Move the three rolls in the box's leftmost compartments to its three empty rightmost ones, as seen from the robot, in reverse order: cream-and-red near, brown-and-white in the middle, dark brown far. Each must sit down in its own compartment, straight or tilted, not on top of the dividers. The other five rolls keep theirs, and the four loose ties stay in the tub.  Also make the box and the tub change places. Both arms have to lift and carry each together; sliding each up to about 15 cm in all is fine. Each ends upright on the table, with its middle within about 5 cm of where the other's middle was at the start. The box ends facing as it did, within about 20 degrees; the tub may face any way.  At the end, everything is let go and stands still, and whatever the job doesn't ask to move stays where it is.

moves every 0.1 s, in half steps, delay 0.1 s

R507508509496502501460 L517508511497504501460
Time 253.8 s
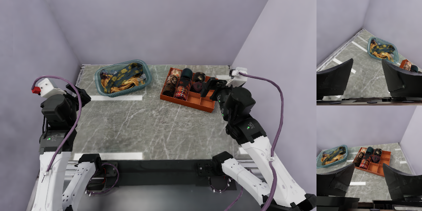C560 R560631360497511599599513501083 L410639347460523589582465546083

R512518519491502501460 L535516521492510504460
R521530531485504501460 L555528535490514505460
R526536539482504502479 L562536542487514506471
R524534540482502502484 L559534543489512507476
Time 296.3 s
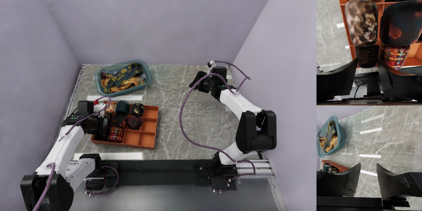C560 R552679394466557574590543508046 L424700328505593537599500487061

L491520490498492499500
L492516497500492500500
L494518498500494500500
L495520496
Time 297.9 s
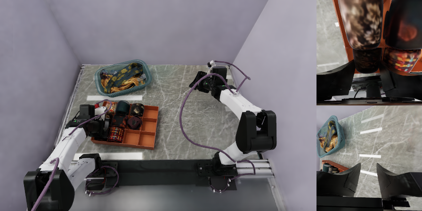C560 R552679394466557574590543508046 L424706328505593537599499489063

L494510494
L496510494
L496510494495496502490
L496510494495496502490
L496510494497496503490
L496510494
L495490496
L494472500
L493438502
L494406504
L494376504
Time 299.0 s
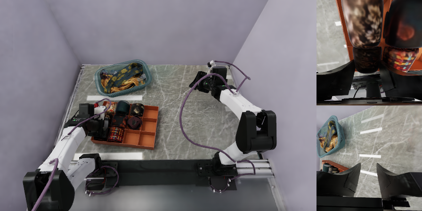C560 R552679394466557574590543508046 L423703328504593536599499490062

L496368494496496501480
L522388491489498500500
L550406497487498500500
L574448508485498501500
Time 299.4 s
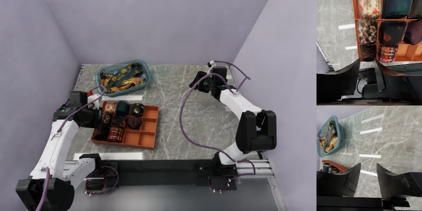C560 R552679394466557574590543508046 L424683333504591541599500490041

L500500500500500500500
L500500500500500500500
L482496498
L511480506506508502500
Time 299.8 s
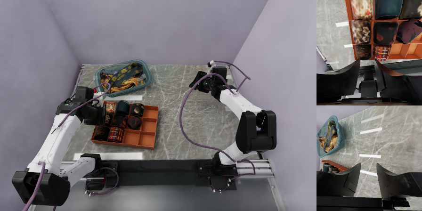C560 R552679394466557574590543508046 L428682333505593537599498489041

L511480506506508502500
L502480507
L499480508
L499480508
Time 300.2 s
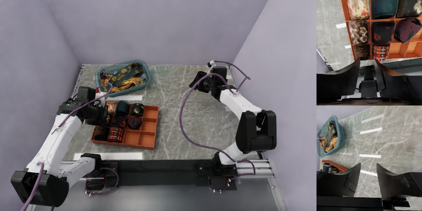C560 R552679394466557574590543508046 L430681333507593537599498486041

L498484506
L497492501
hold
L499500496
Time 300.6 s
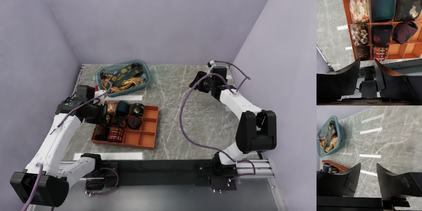C560 R552679394466557574590543508046 L430679334507592539599499486041

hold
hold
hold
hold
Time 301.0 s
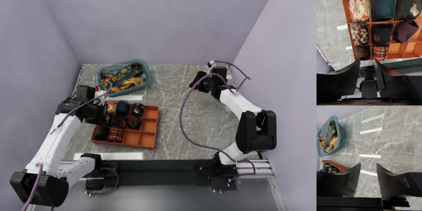C560 R552679394466557574590543508046 L430679334507592539599499485041

hold
L491512495498498499533
L485524488498496499533
L472548477496494499523
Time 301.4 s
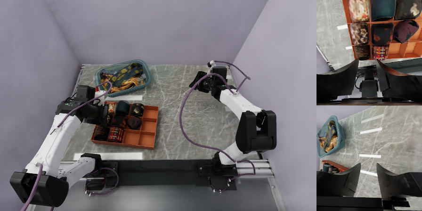C560 R552679394466557574590543508046 L430679334506592539599499485061

L461570467494492500500
L465566472494492500500
L480562484
L492556497
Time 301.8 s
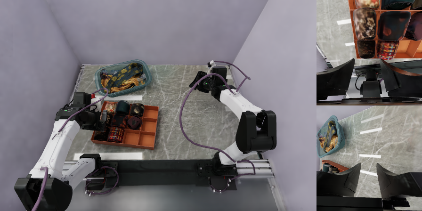C560 R552679394466557574590543508046 L424687328503594535600501491073

L496556499
L497548501504500495500
L501540504506500496500
L502534507506500496500
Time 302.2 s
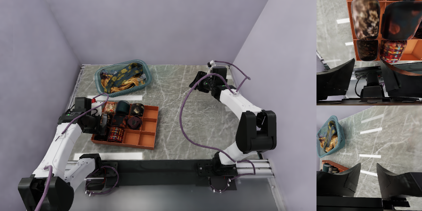C560 R552679394466557574590543508046 L423694327502594534600501490073

L502532505504500495500
L502526505
L504528506
L504530506
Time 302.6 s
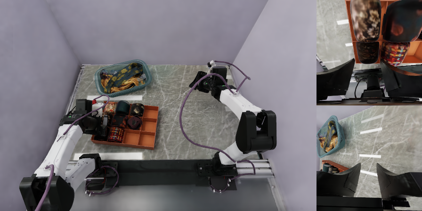C560 R552679394466557574590543508046 L423697327502594535599501490073

L504534506
L504530506
L503524503
L503520503
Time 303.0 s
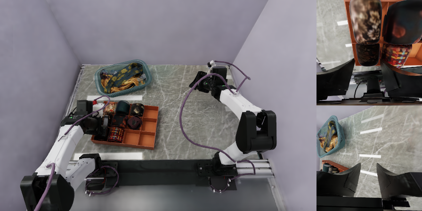C560 R552679394466557574590543508046 L423699328502593536599501490073

L504518499
L504518499
L503520497
L503516497
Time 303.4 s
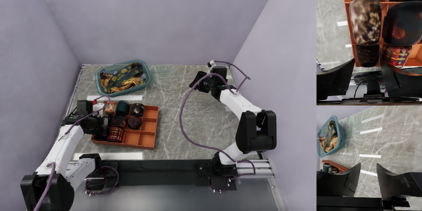C560 R552679394466557574590543508046 L423699328503593536599501490073

L503510499
L501502503
hold
hold
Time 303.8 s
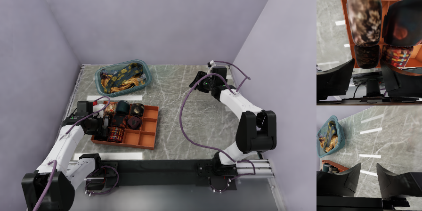C560 R552679394466557574590543508046 L423701328504593536600499490073

hold
hold
L501500498499500502481
L501500498500500500481
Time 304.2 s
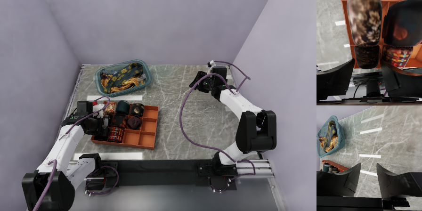C560 R552679394466557574590543508046 L423701328505593536600499490071

L501500498500500500487
hold
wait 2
L499508496499498502509
L500514494499498504509
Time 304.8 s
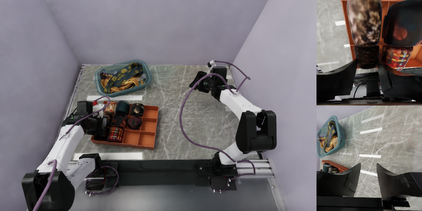C560 R552679394466557574590543508046 L423701328505593536600499490057

L498524493499498504507
L497526497
L497520497
L497522497
